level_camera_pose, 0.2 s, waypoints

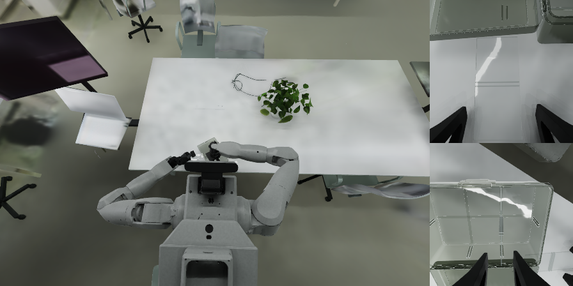R -17 1242 392, -3 100 -2, -87 -4 -49, 24. L -180 1319 407, 55 77 33, 48 3 -88, 66. Camera 1339, -1 92 38, 100 1 0
R496810348497600498413496451024 L455830352555577533548503412066

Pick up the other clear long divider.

R496811347496600498412496452026 L455830352555576533549503413068
